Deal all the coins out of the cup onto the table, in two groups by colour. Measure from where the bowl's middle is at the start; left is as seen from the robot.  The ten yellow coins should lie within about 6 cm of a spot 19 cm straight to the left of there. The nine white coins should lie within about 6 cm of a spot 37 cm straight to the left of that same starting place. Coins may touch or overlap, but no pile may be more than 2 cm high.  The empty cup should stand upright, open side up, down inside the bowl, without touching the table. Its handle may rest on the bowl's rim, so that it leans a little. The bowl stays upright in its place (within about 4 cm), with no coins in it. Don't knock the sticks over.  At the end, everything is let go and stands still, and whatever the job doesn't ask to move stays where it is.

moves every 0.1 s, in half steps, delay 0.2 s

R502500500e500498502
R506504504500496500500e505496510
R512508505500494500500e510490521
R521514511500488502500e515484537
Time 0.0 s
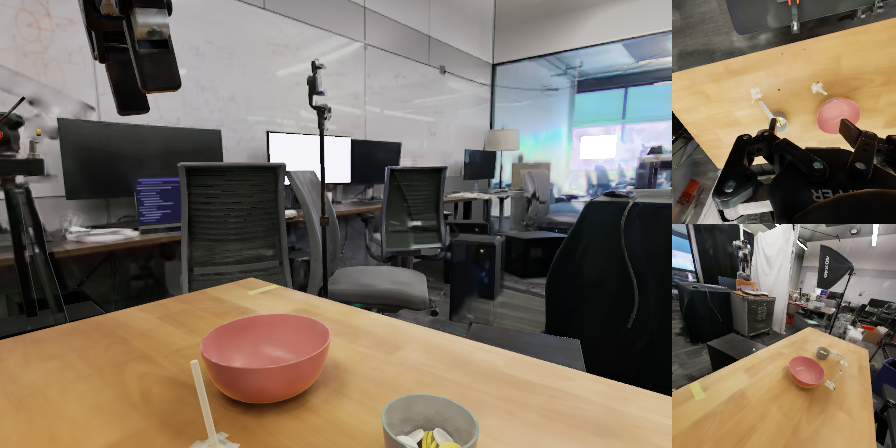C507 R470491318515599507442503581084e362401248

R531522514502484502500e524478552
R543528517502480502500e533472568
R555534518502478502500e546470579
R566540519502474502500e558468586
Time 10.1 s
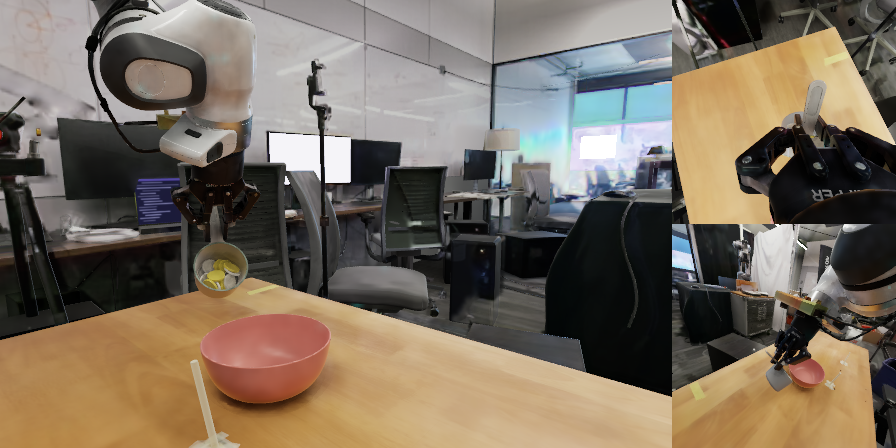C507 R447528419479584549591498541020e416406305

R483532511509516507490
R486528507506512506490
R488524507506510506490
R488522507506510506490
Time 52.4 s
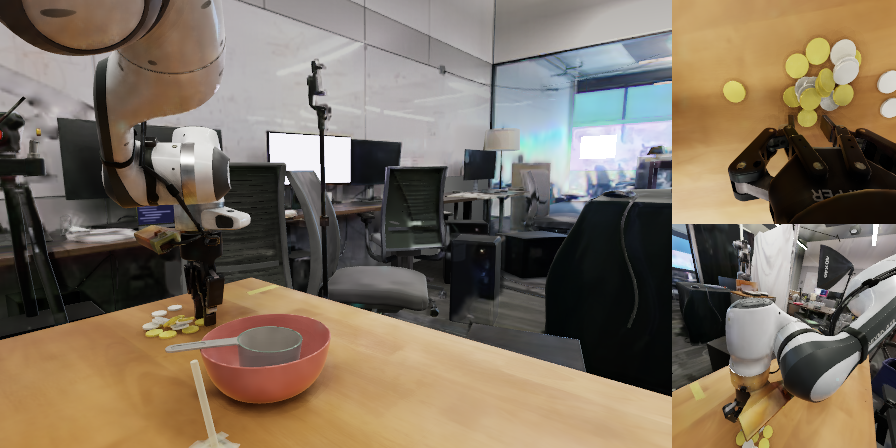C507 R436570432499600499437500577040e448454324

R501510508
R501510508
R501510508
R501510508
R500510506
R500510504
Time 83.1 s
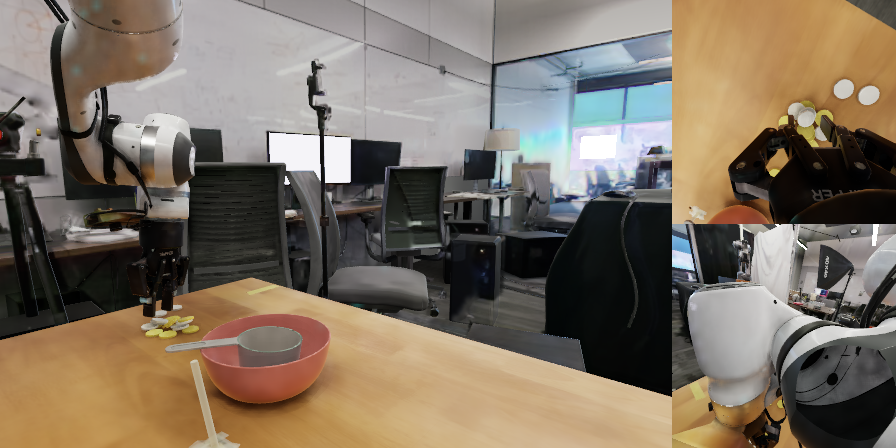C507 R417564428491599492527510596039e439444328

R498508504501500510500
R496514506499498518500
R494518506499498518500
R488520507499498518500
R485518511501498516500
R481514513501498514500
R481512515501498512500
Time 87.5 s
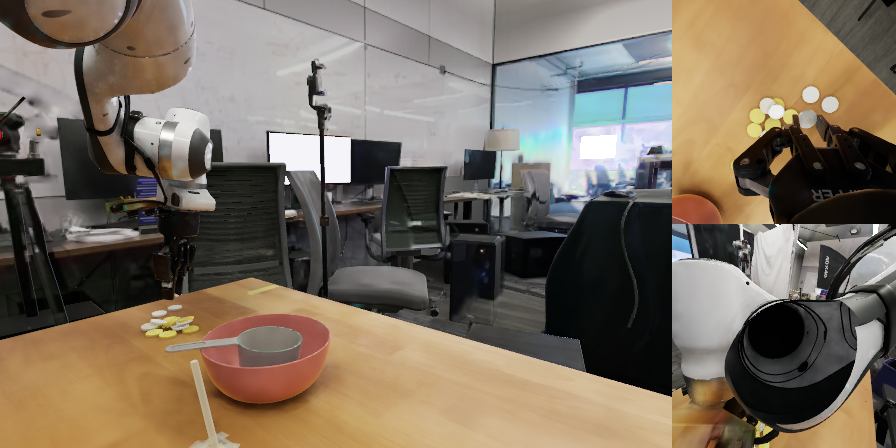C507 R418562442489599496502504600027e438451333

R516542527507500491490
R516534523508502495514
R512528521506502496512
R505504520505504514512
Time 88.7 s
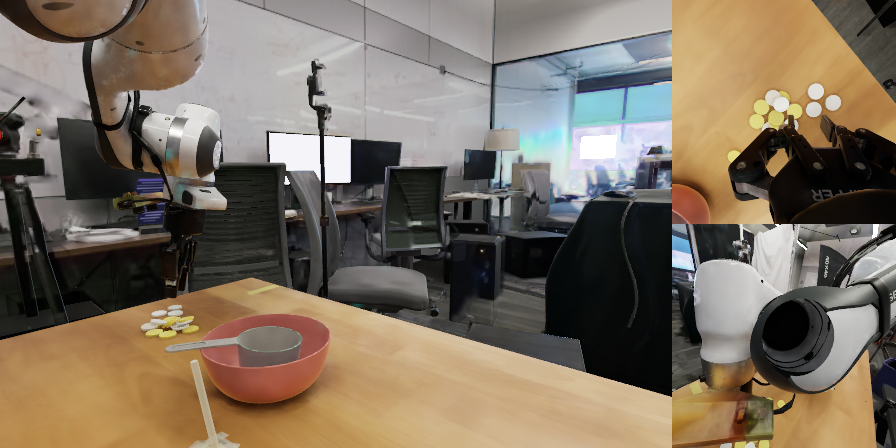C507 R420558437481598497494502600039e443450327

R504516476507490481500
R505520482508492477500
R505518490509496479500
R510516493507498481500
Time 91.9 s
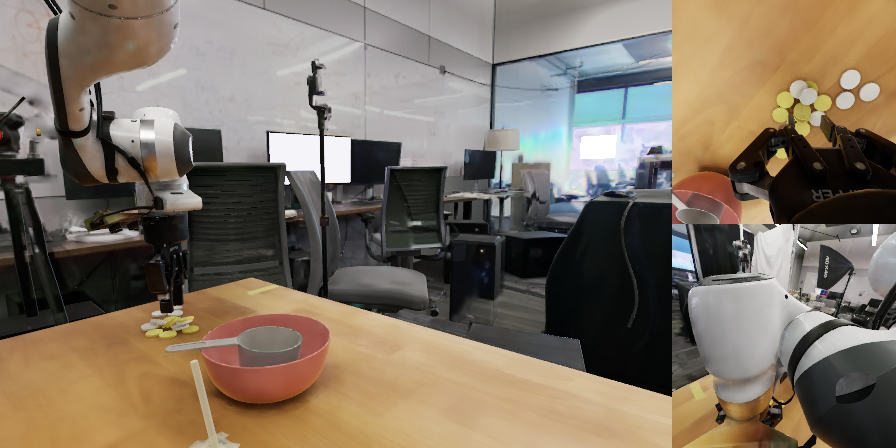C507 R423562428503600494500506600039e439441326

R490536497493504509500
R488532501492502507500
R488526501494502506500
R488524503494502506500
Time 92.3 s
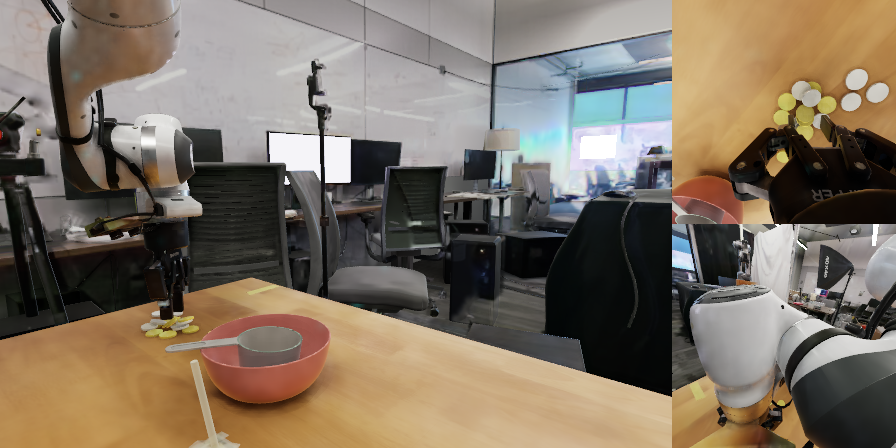C507 R424565427503600493501507600039e439443327

R490522505494502506500
R492522505496502506500
R492522505496502506500
R490522505496500506500
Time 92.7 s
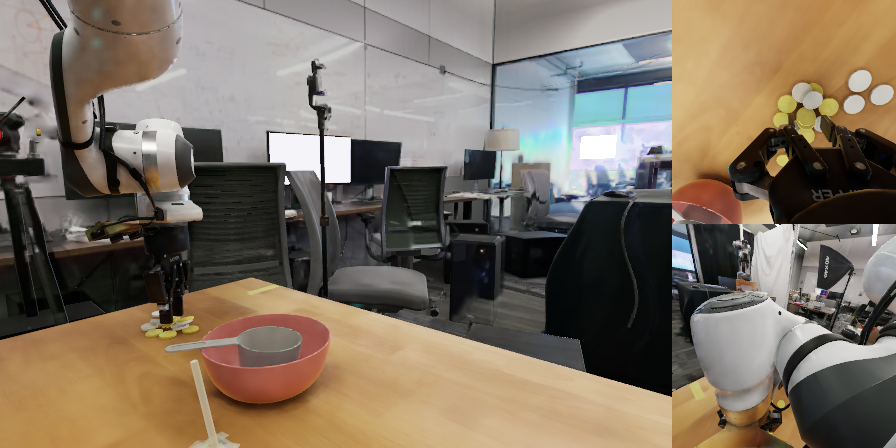C507 R423567427502600492501508600039e439444328

R490522505496500506500
R490522505496500506500
R490520505496500504500
R490518505496500504477
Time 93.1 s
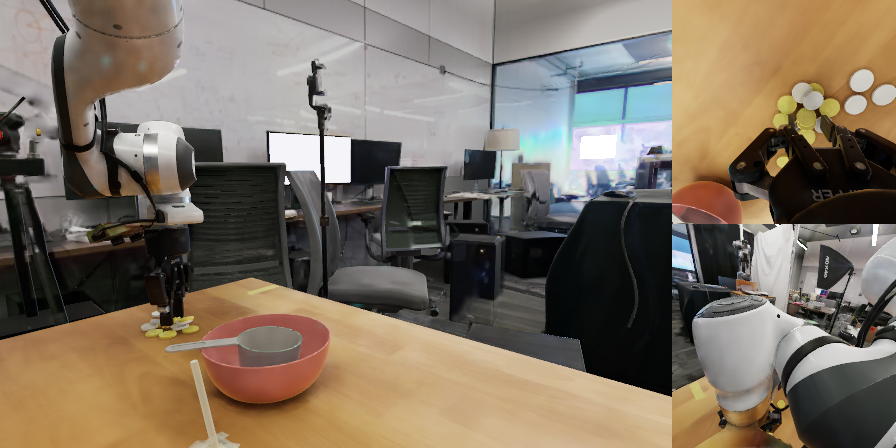C507 R423568427502600492501508600039e439445328

R490516507496500504477
R490480503496500504480
R490446499496500504489
R492448495496500504489
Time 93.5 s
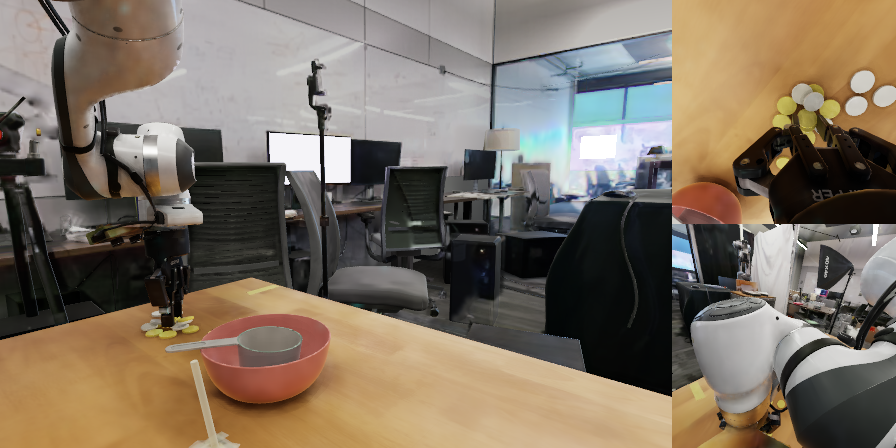C507 R423568427502600492501508600027e439444329

R493456488494500504489
R495472482494500504490
R492484478492500507490
R490490477492500507490
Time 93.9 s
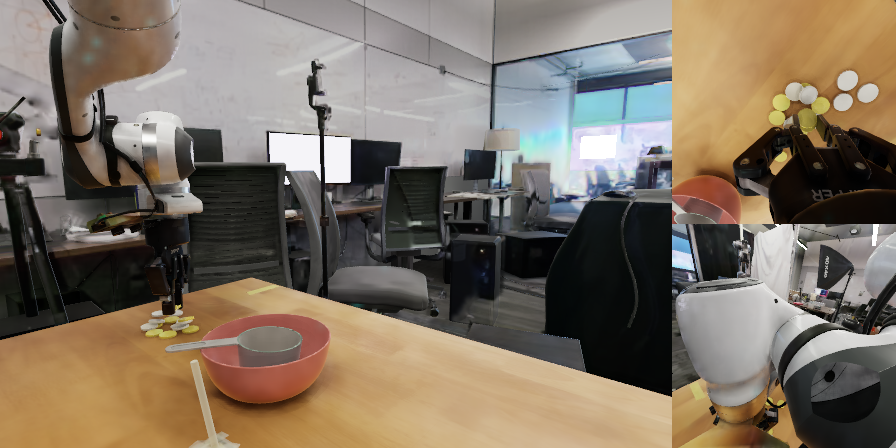C507 R423563430503600493501507600027e438443328

R490492477492500507490
R493492482494498506490
R495494488
R497496492
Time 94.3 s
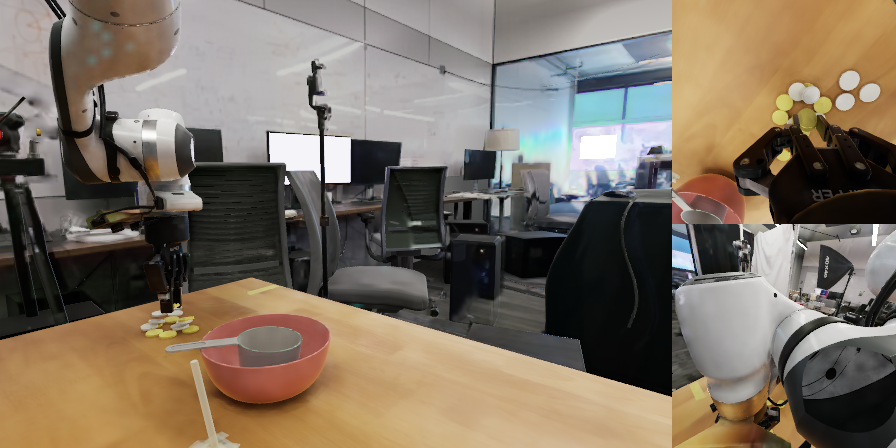C507 R422562428501600491502509600027e439443327

hold
hold
hold
hold
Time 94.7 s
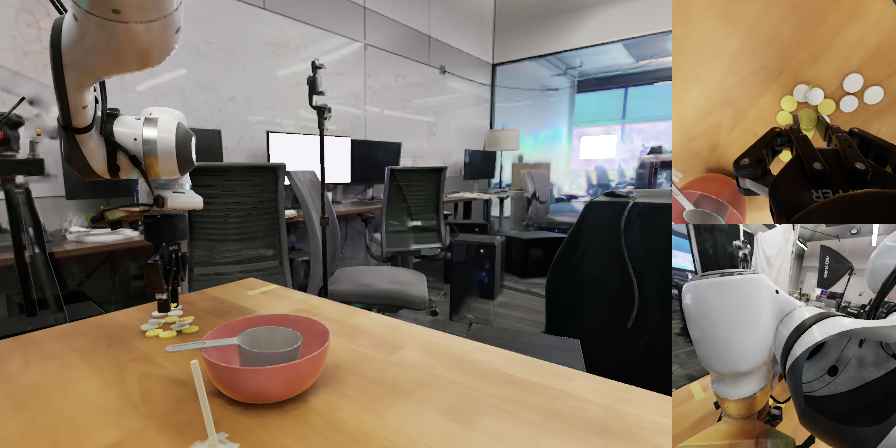C507 R422562427499599490501510599027e439442327

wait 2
R511488491502486500490
R522478478506472500490
R533478463508462499490
R544484451510456499490
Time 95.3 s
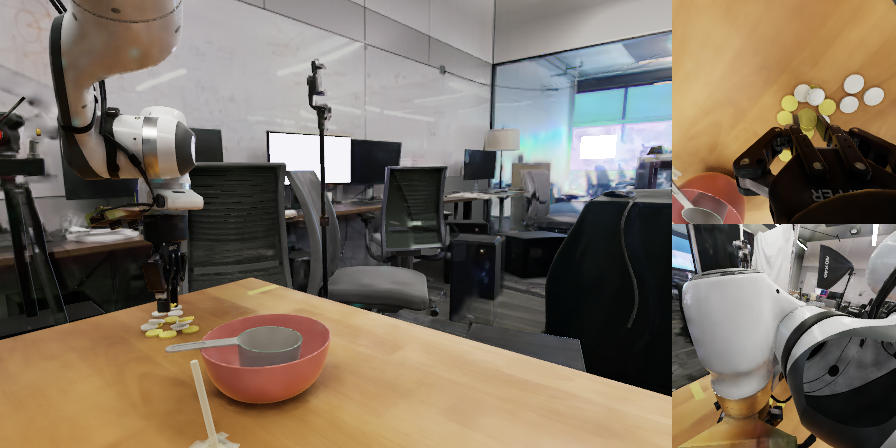C507 R422561426499599490498510599027e440442326

R548496448512454499490
R548506448514452501490
R543516453514452501490
R541520457514450501490
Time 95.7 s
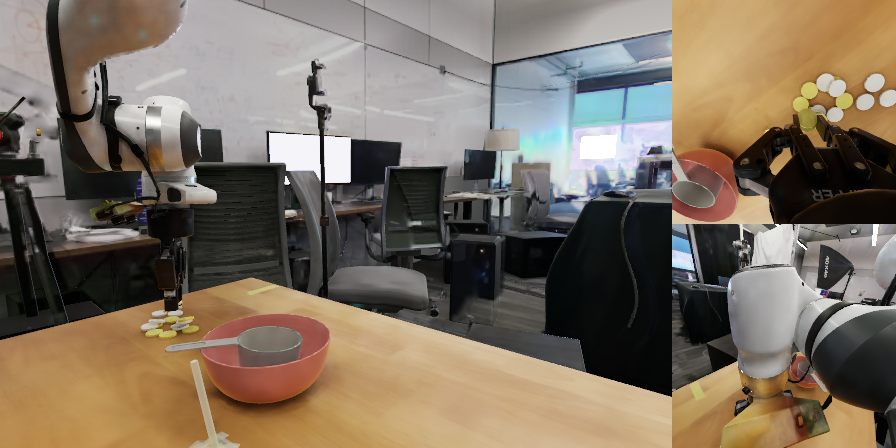C507 R428558419500600491477509597027e444438319

R534530465516450501490
R526538474516450501490
R513538489514464501490
R504536504512478501490
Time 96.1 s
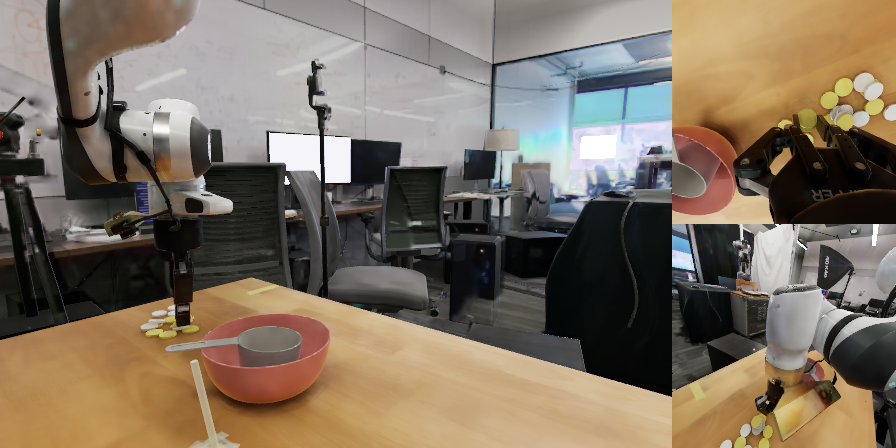C507 R435562410500600494454505589027e449436312

R497530516510490499490
R496526524510494499490
R496520526510496499514
R496516528510498499512
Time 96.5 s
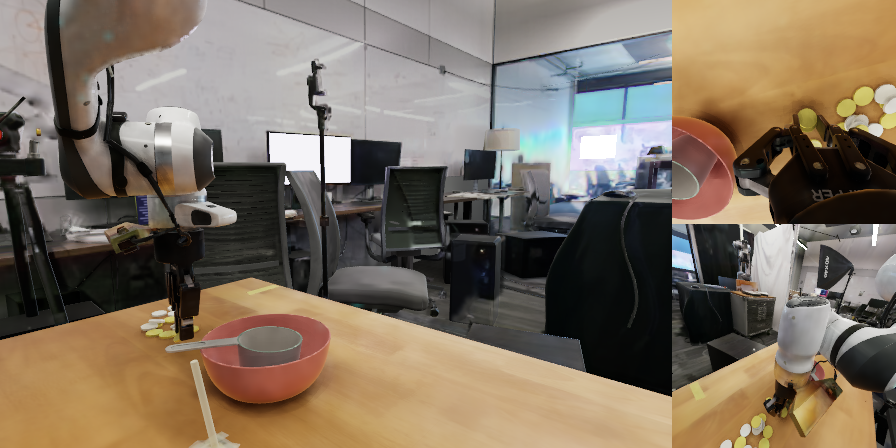C507 R436566407500600496445503583027e451437309

R496492528508498499512
R498468528508498499500
R479456546506498504500
R465448563502498506500
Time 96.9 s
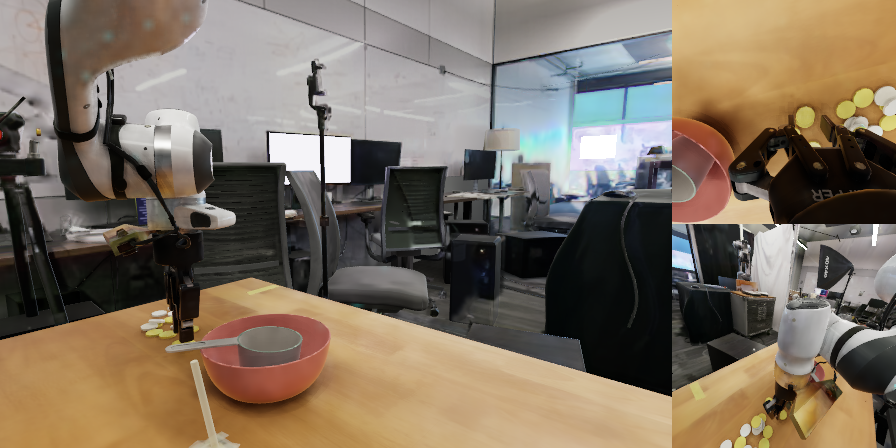C507 R436566407499600496444503583039e451437309

R459454563498500506500
R451470574496500506500
R446488578495500508500
R446500580495500508500
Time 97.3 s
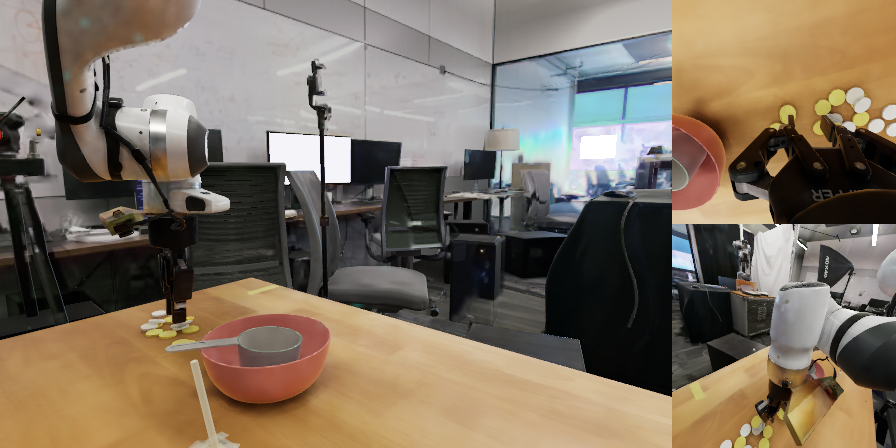C507 R430559413496600497444501583039e449437312

R459508567497500508500
R468522560499502510500
R478532550499502510500
R483536545499502510500
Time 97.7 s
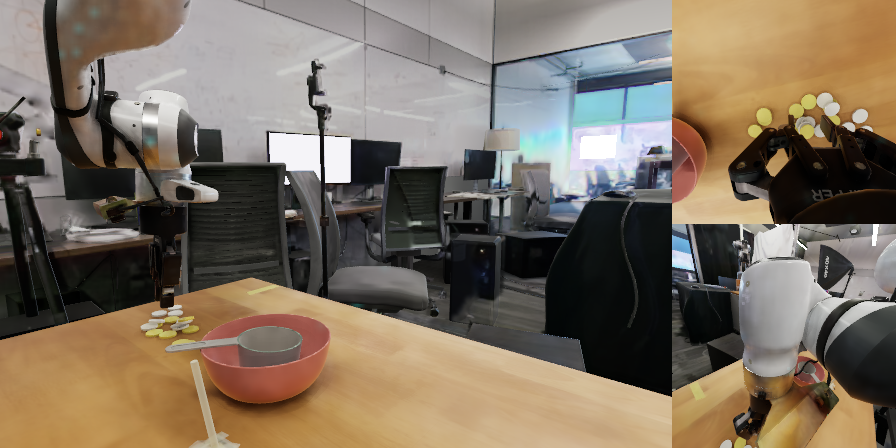C507 R422557420495600494443502582039e446439317

R485538541497502508500
R487534539496502506500
R489530537
R491528535
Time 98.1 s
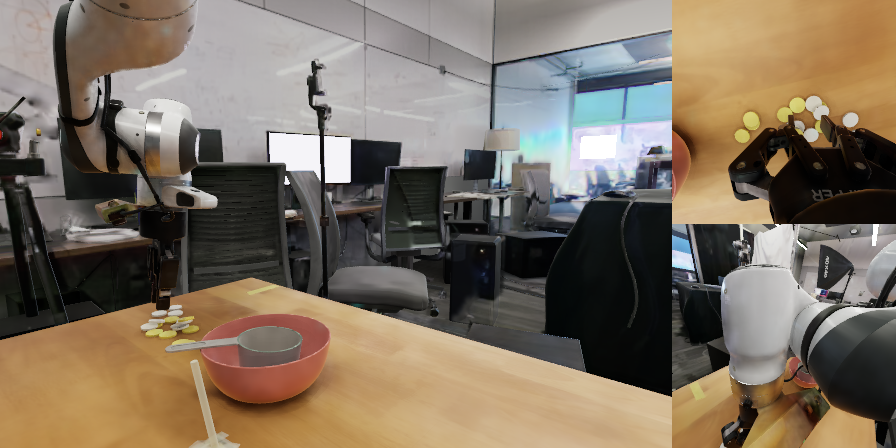C507 R419559424491599493443500582039e446443321

R492528533498502504500
R494528531
R498526528
R500522524
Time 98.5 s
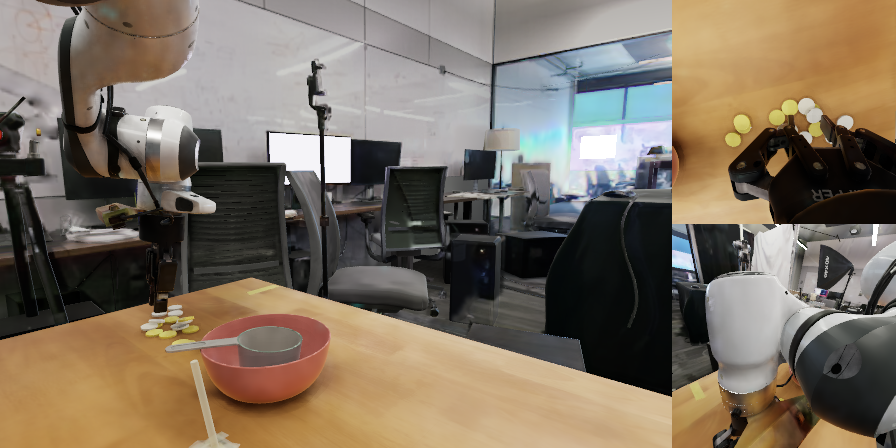C507 R417561426490599492443500582039e445446323

R501520520
R503518518
R505516516
R505516516
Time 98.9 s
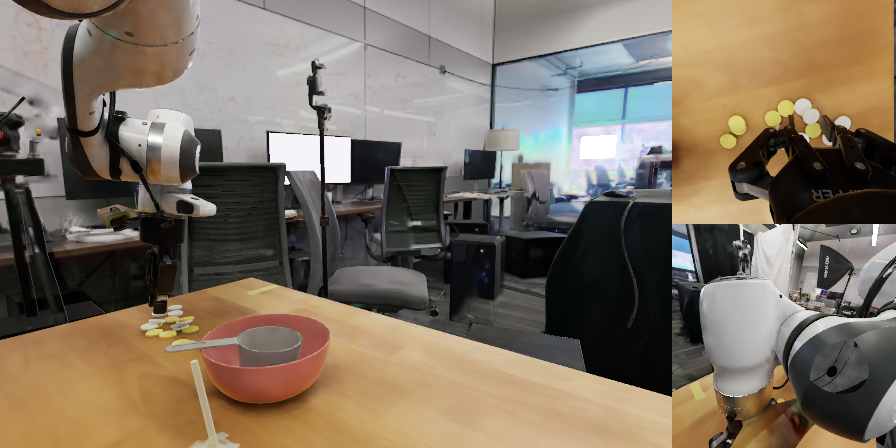C507 R416562427489599492443500582039e445448325

R503514514
R501512510
R500506506
hold
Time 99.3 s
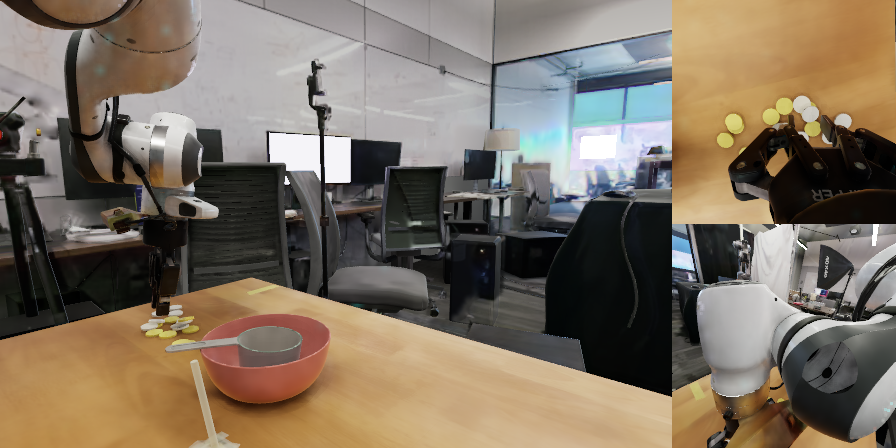C507 R417564429488599492443500582039e444450326

hold
hold
hold
hold
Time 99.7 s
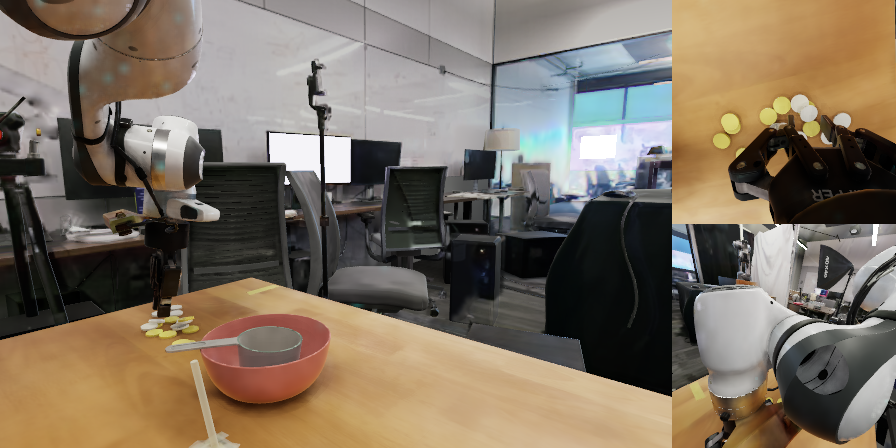C507 R417564430488599492444500583039e444451326

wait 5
R500496498502484500500
R500494498504470502500
R498492498506458502500
R498490500508452501500
R500490500510450501500
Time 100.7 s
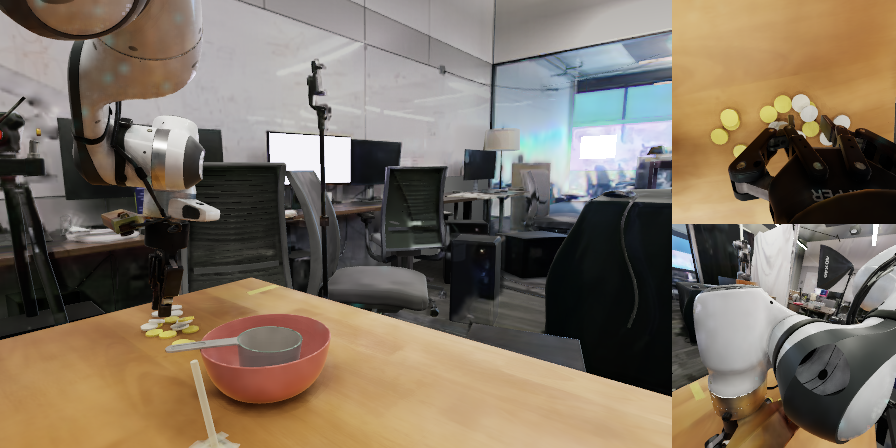C507 R417564430488599492437499577039e444451326

R500492500510448501500
R500496498510448501500
R498498500510448501500
R496502502510448503500
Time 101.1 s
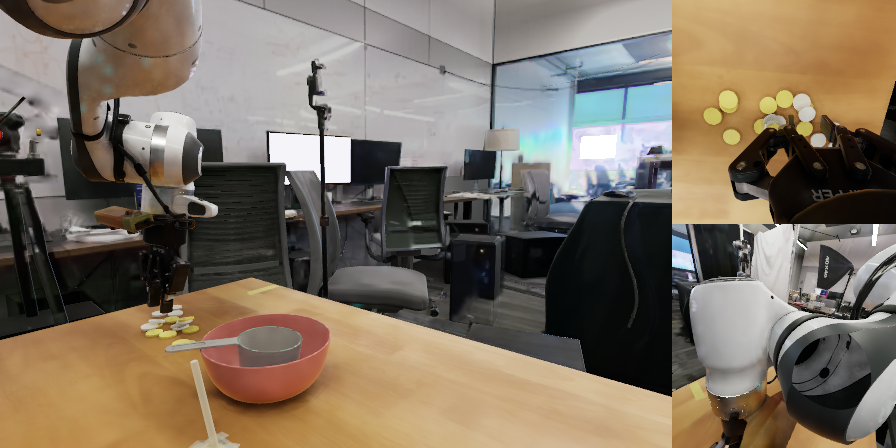C507 R416563430489599492419496559039e445450326

R494504504510446503500
R492506505510446503500
R492508505510448505500
R492508507512448505500
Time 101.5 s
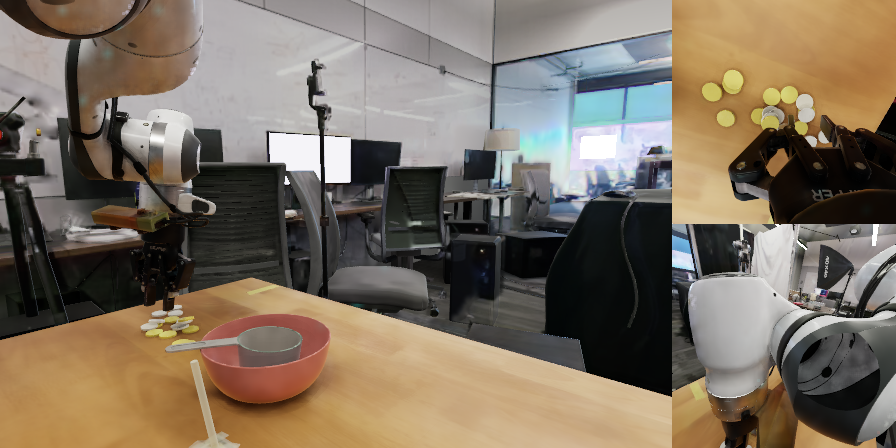C507 R416562430490599493407493535039e445451325

R494510506512448505500
R496510506512448505500
R496510506512448505500
R496510506512448505500
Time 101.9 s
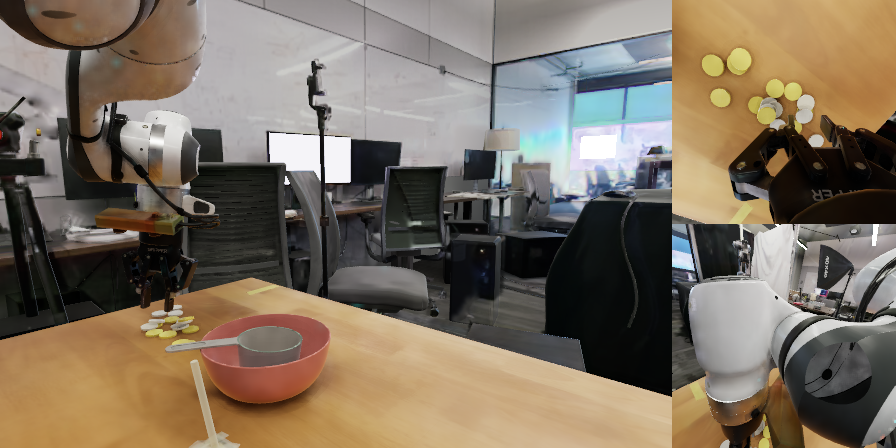C507 R415563429490599494401490509039e446452325

R496510506512448505500
R496510506510464503500
R498512506508478501500
R499514508506490502500
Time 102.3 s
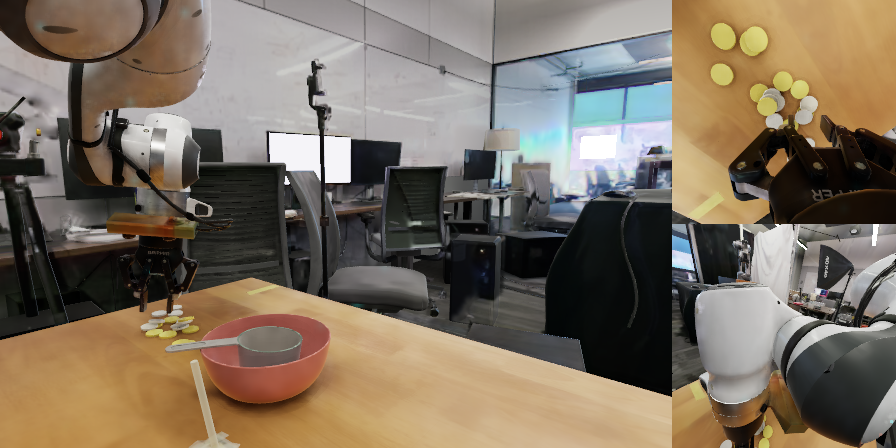C507 R415564429489599495403488480039e448454324

R499516508506494502500
R499516508
R501518510
R501518512
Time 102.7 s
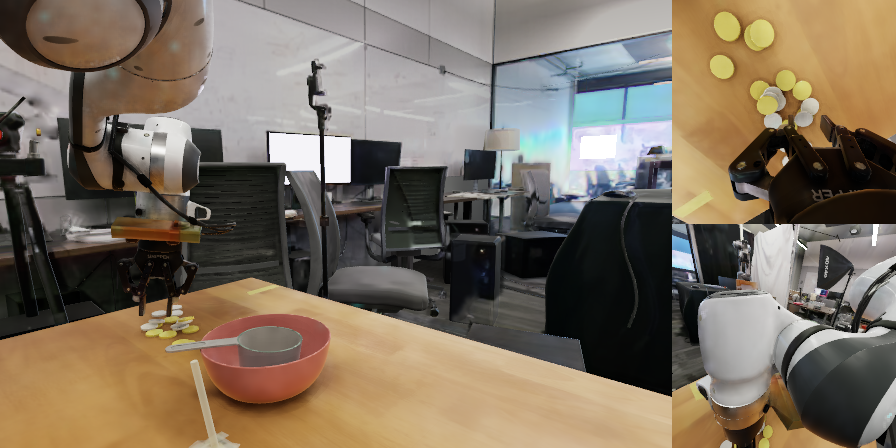C507 R414566429489599494404488476039e448456324

R501516512
R503516514
R505516516506502500500
R505516518506502500500
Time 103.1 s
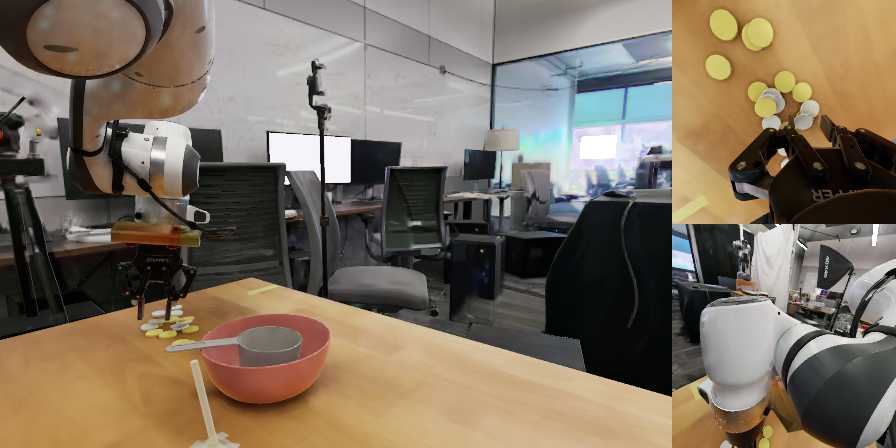C507 R414567428488599494404487475039e449457324

R505516518506502500500
R505518518506502500500
R507518520506500498500
R507518520506500498500
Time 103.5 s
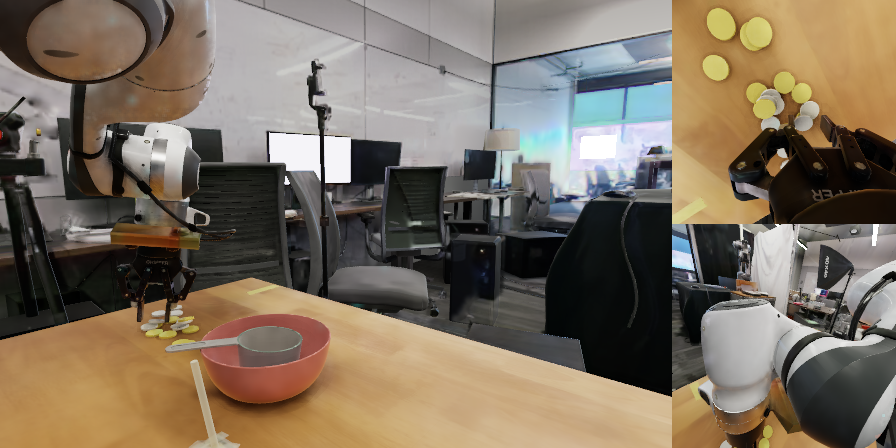C507 R414568428488599494404487476039e449458324

R505516520508500497500
R505514520508500497477
R505512520508502499477
R503476516506502500480
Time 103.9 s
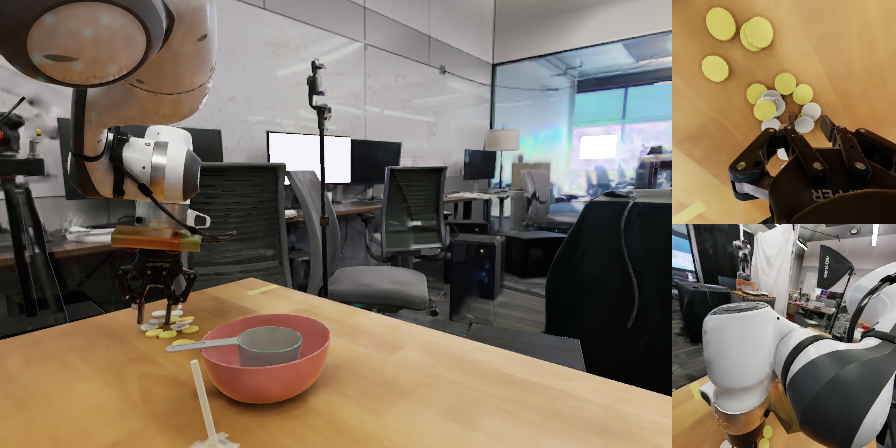C507 R414569428488599494404487475038e449458324

R503442512506502500489
R501444512506502500490
R504454506504502498490
R504472496
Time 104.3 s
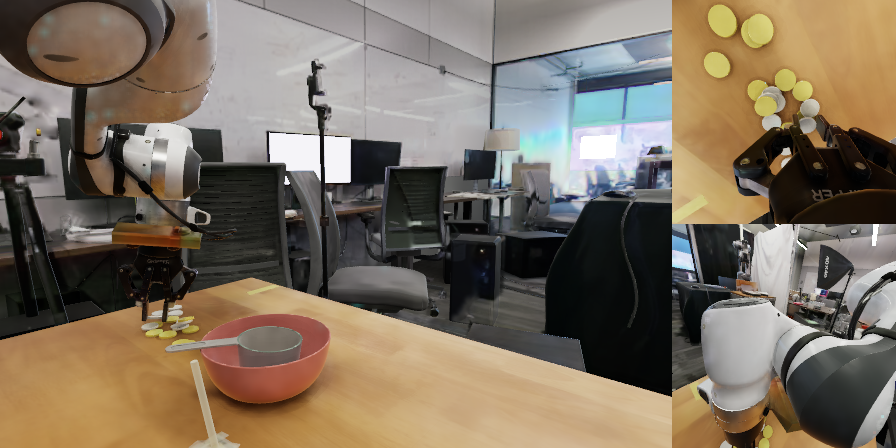C507 R414566430488599495404487475027e449458324

R501484490
R501488490
R501488490
R501488492
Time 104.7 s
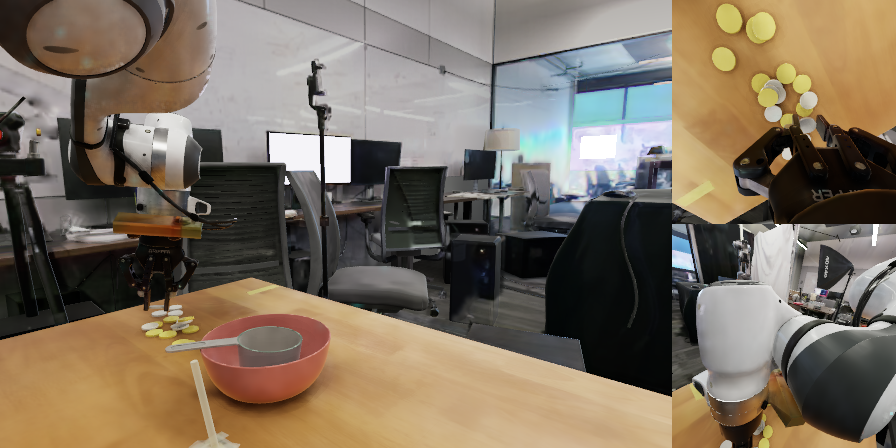C507 R414563431488599497404488475027e449456323

R502490494
R502492496
R500496498
hold
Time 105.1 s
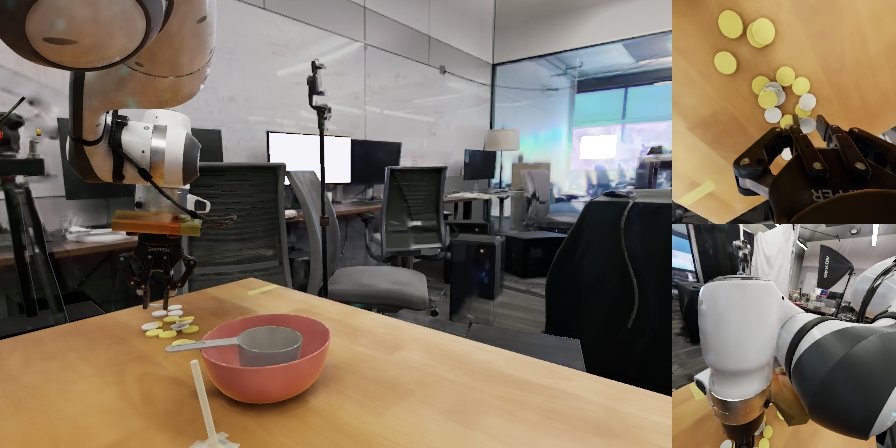C507 R414562430489599497404488475027e449455323

hold
hold
hold
R494490529499506514490
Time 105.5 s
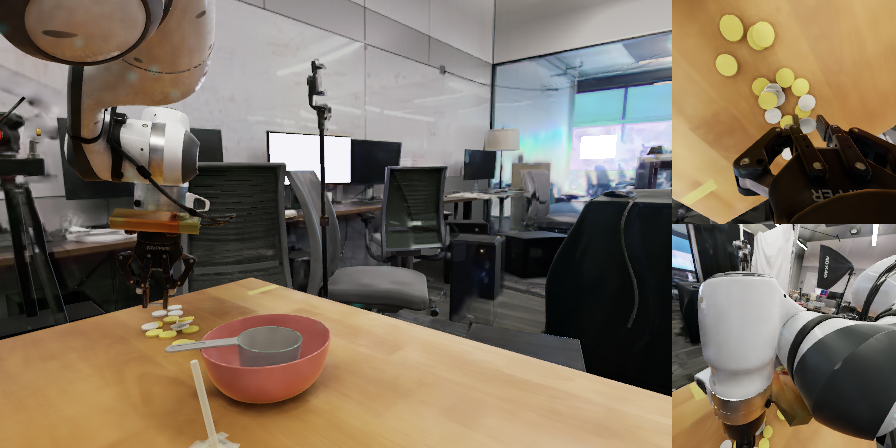C507 R414561430489599497404489476027e449455322

R490480557498512528490
R492480561498510528490
R490496581498510524490
R483516594497512520490
R478526588497510516490
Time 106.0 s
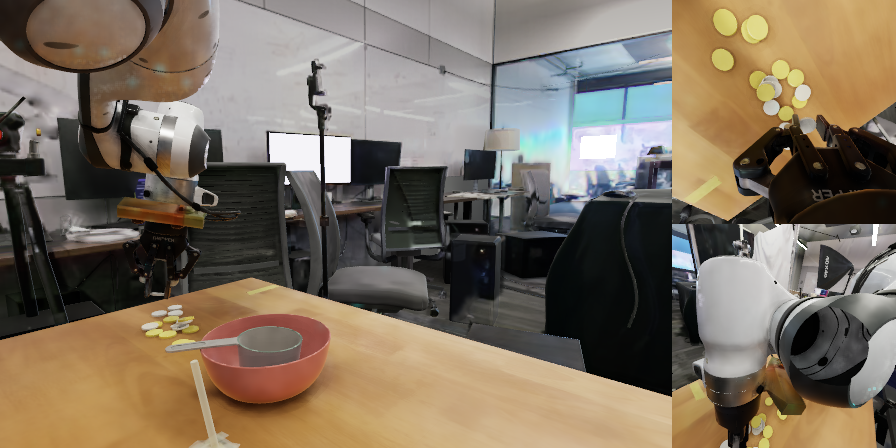C507 R414557434481598497404481482027e449456324

R479548592499512508490
R485564591498514500490
R493566575498512496490
R500564550498510494490
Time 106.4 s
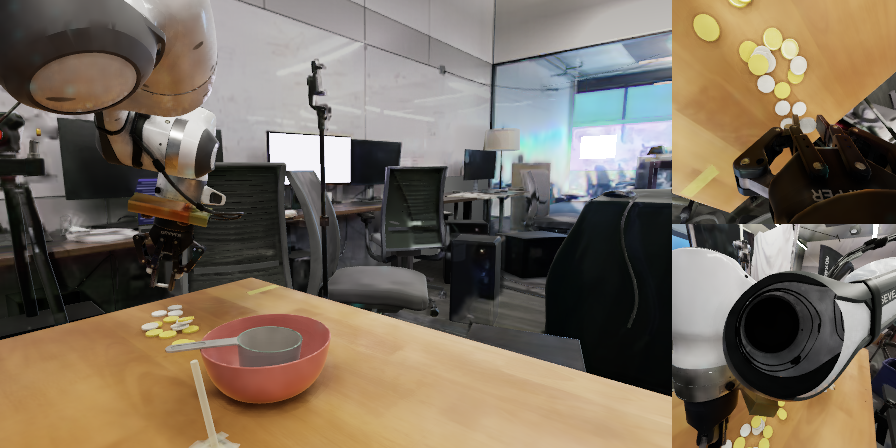C507 R411557446476597498404476488027e443462331

R506560530497506490490
R515552515497504492490
R519548509499504492490
R518540505500502494514
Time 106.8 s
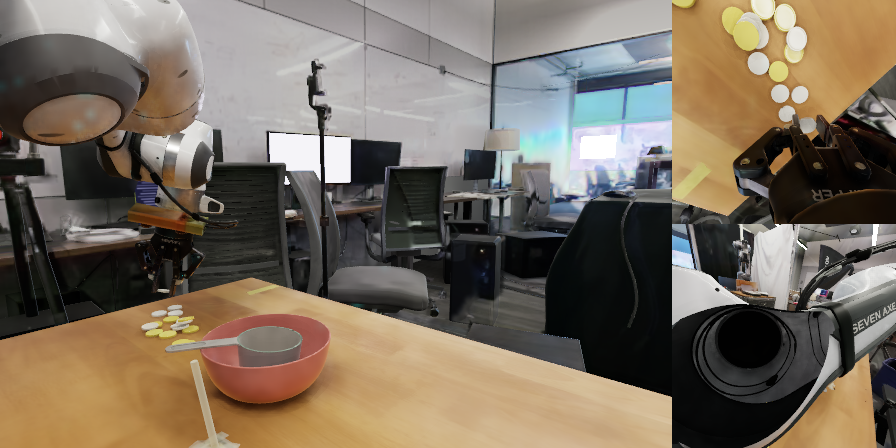C507 R409562451478597498403478492027e437467337

R516536505500502496513
R512510505501502508513
R510488505499502518500
R510480475499506514500
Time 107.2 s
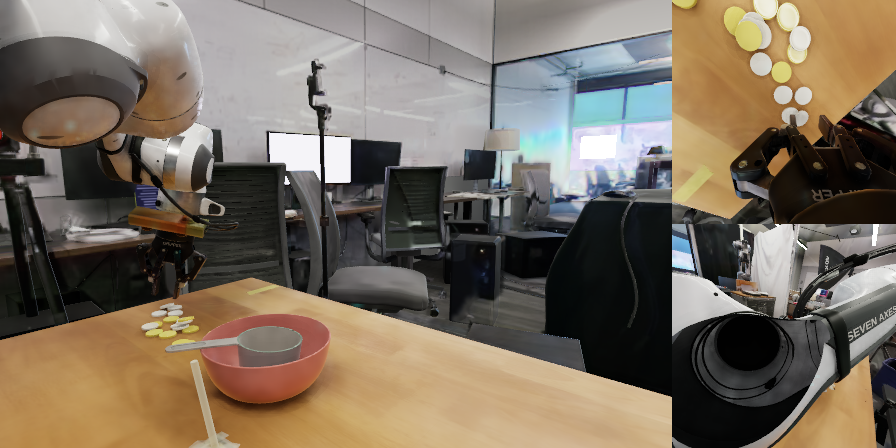C507 R410563451478598498403478492040e437467337

R510482445498508504500
R508490423498510496500
R507504403497512488500
R509512401499512482500
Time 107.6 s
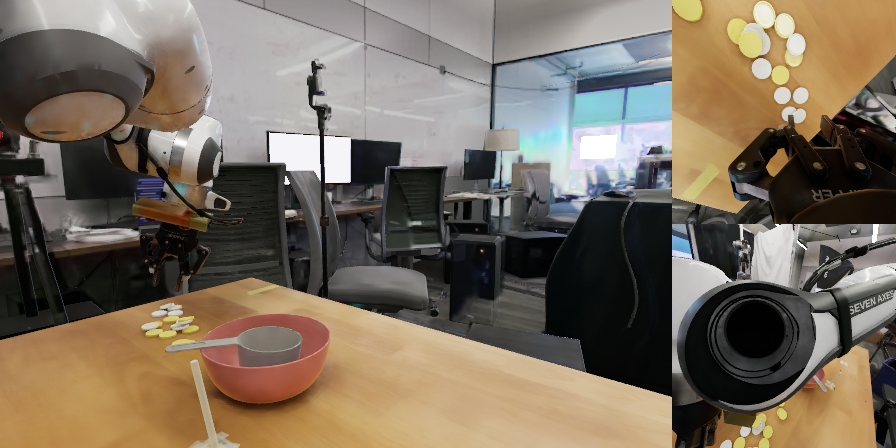C507 R411558447474596498404473497040e442464333

R509518403501512480500
R509518425503508482500
R510526441505508480500
R511532457506506475500
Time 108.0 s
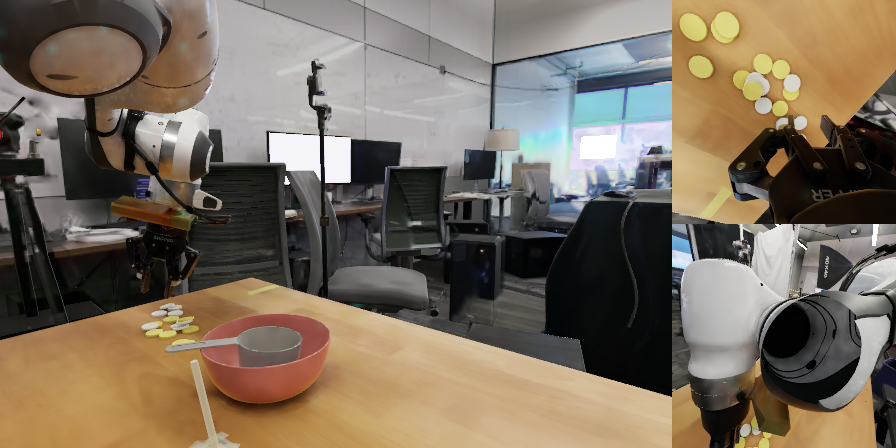C507 R411558436478598496402478503040e448458326

R512536469506506475500
R511528481507504479500
R511522489507504481500
R514518495507502483500
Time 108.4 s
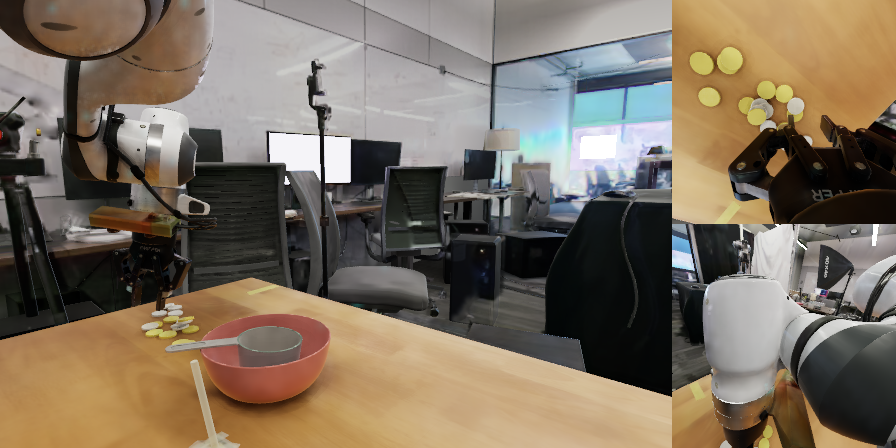C507 R411562427487599496401488507040e450453322

R512518497509502483500
R510518499509502483500
R508518499509502485500
R506518500507500485500
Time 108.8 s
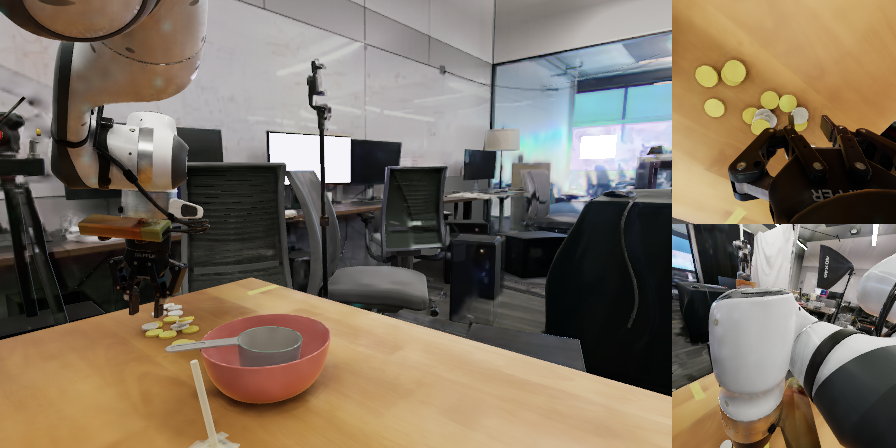C507 R412564425492600496401492509040e449451321

R506516504507500487500e481478509
R505510508507498489500
R505506512507498491500
R503502514508498493500
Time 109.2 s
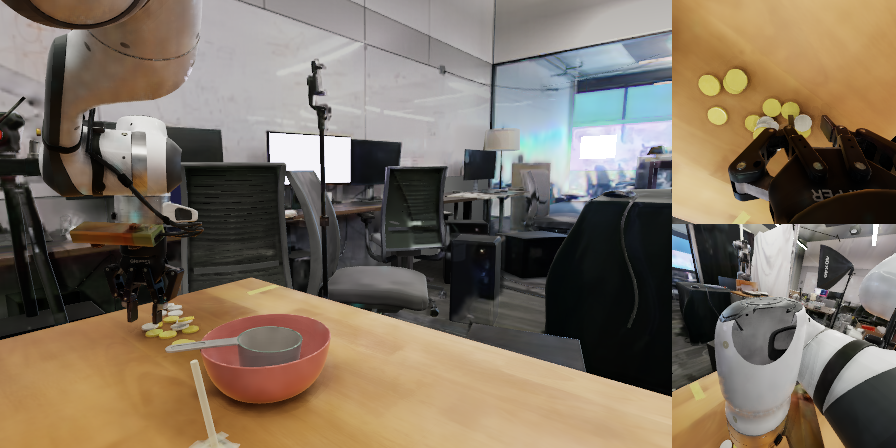C507 R413566422497600496401497511040e448450321

R503502516508498493500
R501504516508498495500
R501506512506498496500
R501504508
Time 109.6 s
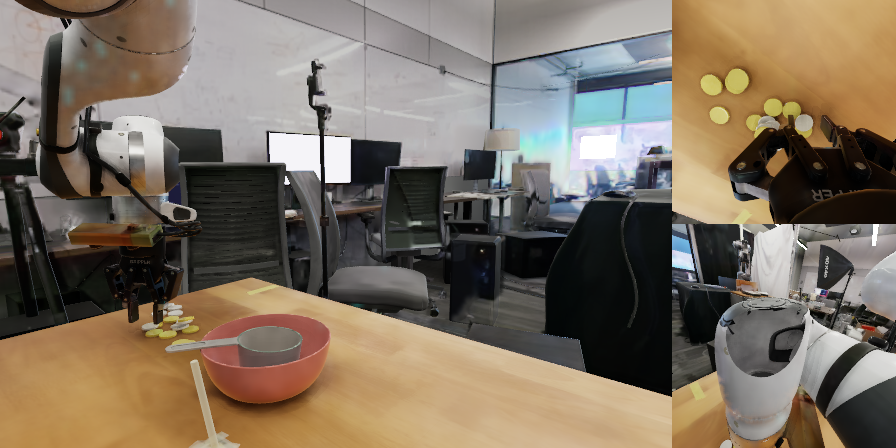C507 R413566423498600498401499511040e447448322

R500502504
hold
hold
hold
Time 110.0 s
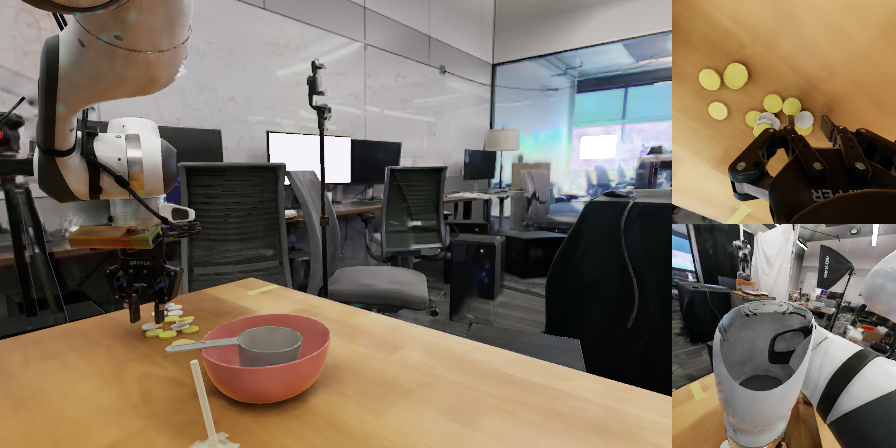C507 R413567424500600500401500510040e446448323

hold
R502506500
R502512500
R502514500
R498514500
R496514502
R494514504
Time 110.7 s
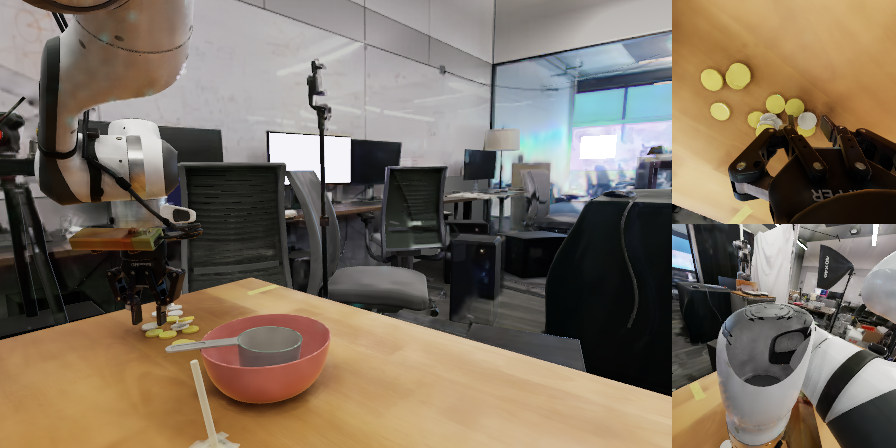C507 R414568424501600500401501510040e446448323

R494514506
R492514507
R492516507
R492516507
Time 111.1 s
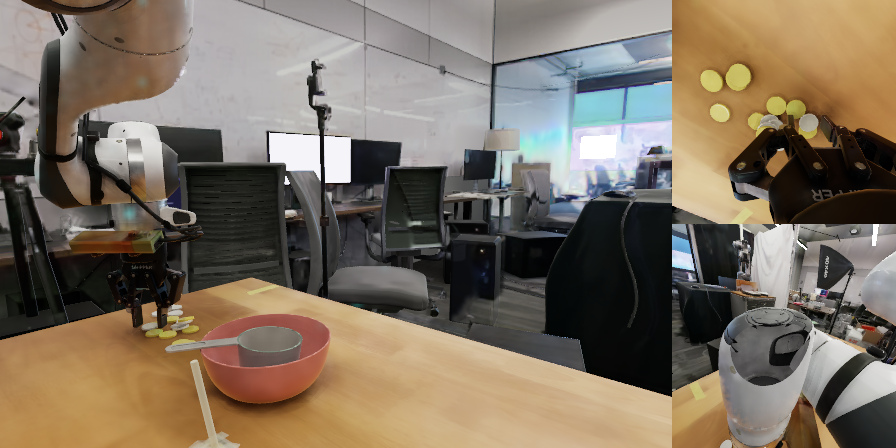C507 R414569424501600500401501510040e446448323

R494516506
R493514509
R493512509500500504477
R493510509500500504477
